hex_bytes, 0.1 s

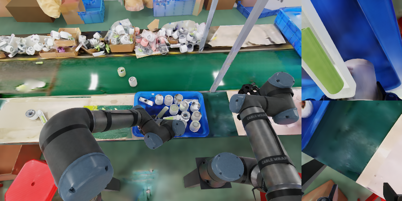R 493 802 380, 0 100 0, 84 0 55, 71. L -72 926 380, -61 71 35, -50 0 -87, 56. Camera 975, -2 86 51, 100 2 0

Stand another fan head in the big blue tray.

80080080080080080030A7D68027D480680080830A
